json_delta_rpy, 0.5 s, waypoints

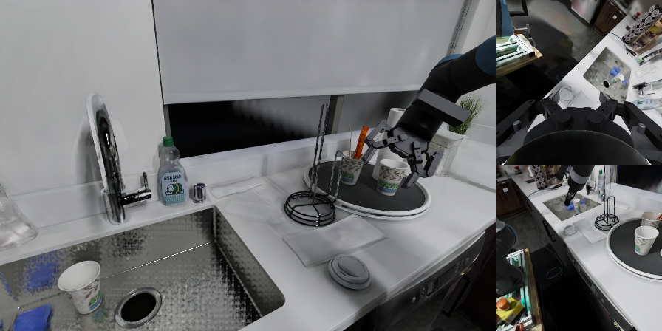R 453 124 242, -17 68 -71, 71 59 39, 85. Camera 141 580 459, 84 -36 -41, -38 -92 4

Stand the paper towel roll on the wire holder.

{"arm": {"position": {"x": 96.1, "y": -108.9, "z": 61.0}, "rotation": {"roll": 31.9, "pitch": 17.3, "yaw": -35.5}}}
